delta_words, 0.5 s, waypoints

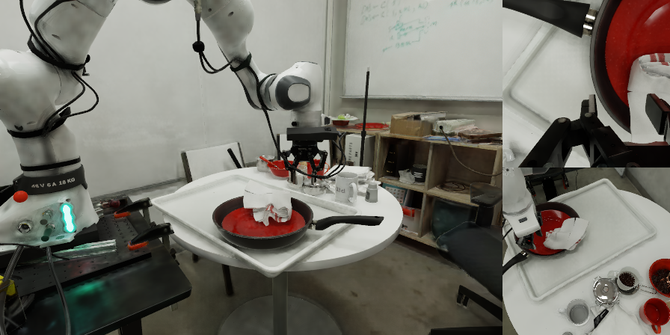R 151 296 851, -2 100 -3, -100 -1 8, 52. Camera 450, -1 28 96, 100 3 0

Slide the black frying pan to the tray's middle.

R right 48 down 26 near 79 tipaway 2 ccw 57 open 6
